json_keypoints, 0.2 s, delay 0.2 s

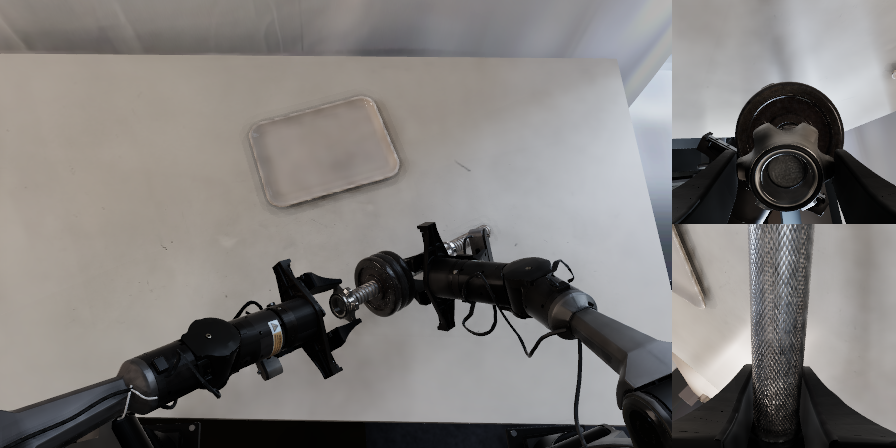R 268 -74 106, 31 65 -69, -79 -22 -57, 24. L 198 23 169, 43 -66 -62, 88 45 13, 55. Camera -14 21 930, 41 1 -91, 1 -100 -1
{"right": {"points": [231.3, -152.2, 189.3, 285.9, -68.8, 119.0, 250.6, -78.7, 93.8]}, "left": {"points": [147.0, 101.8, 243.4, 231.4, 39.9, 173.8, 165.0, 6.2, 163.8]}}

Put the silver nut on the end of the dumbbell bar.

{"right": {"points": [232.7, -151.3, 193.1, 278.4, -70.0, 117.0, 262.4, -74.1, 105.6]}, "left": {"points": [146.6, 101.5, 242.6, 244.1, 45.7, 175.1, 150.8, -1.1, 161.2]}}
